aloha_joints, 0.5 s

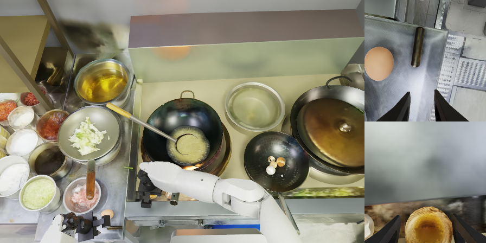R joints -56 2 93 60 23 17 78, 458 225 13, -20 -4 -98, 11 99 -6, 57. L joints -41 48 22 -118 -21 15 79, 286 436 108, 5 -27 -96, -98 -18 0, 28. Camera 73 54 1372, 50 2 -87, 0 -100 -2
[-0.718, 0.841, 0.393, -2.062, -0.375, 0.255, 1.372, 0.31, -0.979, 0.037, 1.631, 1.045, 0.408, 0.293, 1.362, 0.64]

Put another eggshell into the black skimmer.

[-0.718, 0.841, 0.393, -2.062, -0.375, 0.255, 1.372, 0.31, -0.950, 0.043, 1.587, 1.030, 0.454, 0.309, 1.376, 0.53]
